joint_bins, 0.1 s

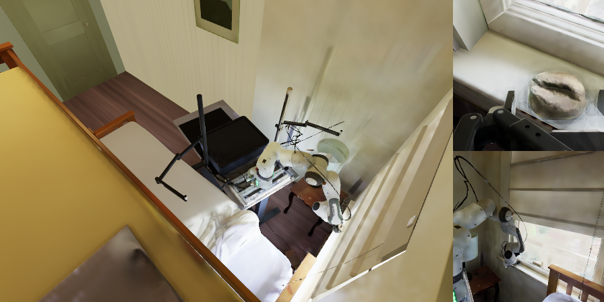R joints 25 61 2 -98 155 153 10, 576 329 -96, 52 51 -68, 69 -72 0, 88. Camera 712 -818 1741, -53 34 -78, 54 84 0

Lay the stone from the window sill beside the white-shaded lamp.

128 128 128 128 128 128 128 255
